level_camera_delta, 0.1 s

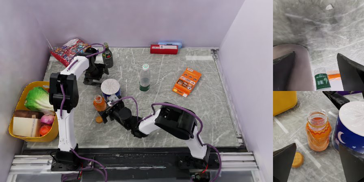R -148 876 452, -73 11 67, 67 -2 74, 85. L -178 909 645, 13 97 20, 24 -23 94, 86. Camera 961, 1 85 53, 100 -2 0

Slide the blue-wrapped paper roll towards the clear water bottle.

R500500501499503500501 L538492483494498501500
